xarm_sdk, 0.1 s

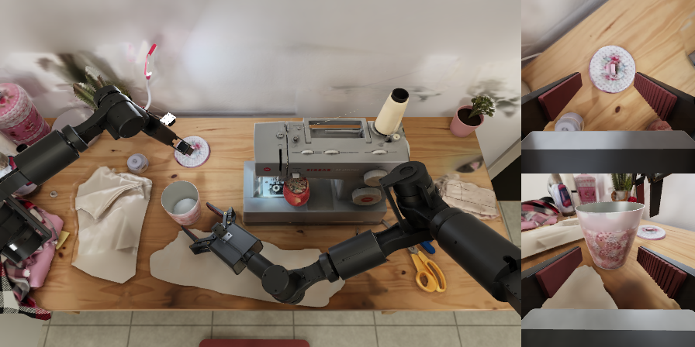R 414 153 54, 62 69 -37, 74 -67 0, 84. L 639 217 68, 27 -22 -94, -60 -80 2, 81. Camera 24 -28 1050, 47 0 -88, 1 -100 0
right.set_servo_cartesian([413.8, 152.9, 54.3, -179.4, -68.5, 47.4])
right.set_gripper_position(834)
left.set_servo_cartesian([639.4, 217.1, 68.0, 179.0, -20.5, -36.7])
left.set_gripper_position(808)

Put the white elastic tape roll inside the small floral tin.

right.set_servo_cartesian([405.9, 143.4, 68.4, -179.9, -70.8, 47.3])
right.set_gripper_position(847)
left.set_servo_cartesian([632.8, 235.9, 82.5, 178.9, -23.2, -40.2])
left.set_gripper_position(815)
